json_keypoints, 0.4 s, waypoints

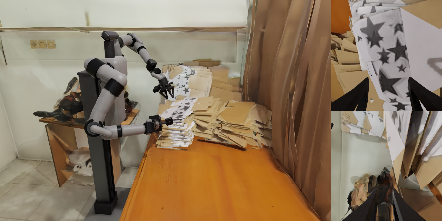R 249 60 155, 5 100 -8, 22 -9 -97, 19. L 320 162 280, 39 -10 -91, -77 50 -39, 50. Camera 406 -1202 681, -8 94 -34, 100 8 0
{"right": {"points": [243.4, -59.7, 164.1, 245.1, 61.4, 173.8, 253.6, 58.1, 136.0]}, "left": {"points": [272.4, 174.2, 389.3, 292.7, 179.7, 266.1, 346.7, 144.5, 293.2]}}

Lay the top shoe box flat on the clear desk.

{"right": {"points": [230.6, -36.7, 121.9, 237.7, 82.7, 143.5, 245.9, 82.8, 105.9]}, "left": {"points": [270.2, 175.2, 386.6, 289.3, 180.5, 263.1, 343.6, 145.2, 289.9]}}
